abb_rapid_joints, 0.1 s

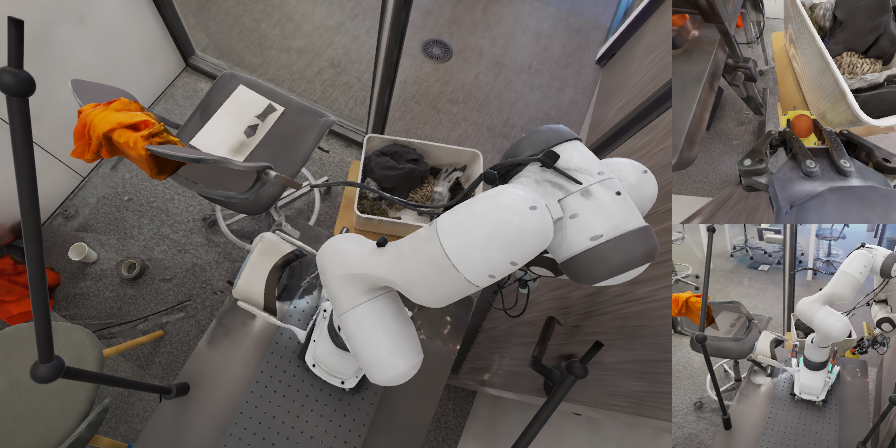R joints -37 43 -5 -122 39 128 8, 348 -197 130, -4 64 -77, 100 8 1, 41. Camera -97 3 1165, 31 17 -93, 48 -88 0
MoveAbsJ [-37.2,42.5,-4.9,-122.5,38.5,128.1,8.5], vmax, fine, tool0;
g_MoveTo 40.9;

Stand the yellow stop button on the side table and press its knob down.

MoveAbsJ [-37.2,44.5,-4.8,-120.9,38.7,128.5,8.4], vmax, fine, tool0;
g_MoveTo 0.7;
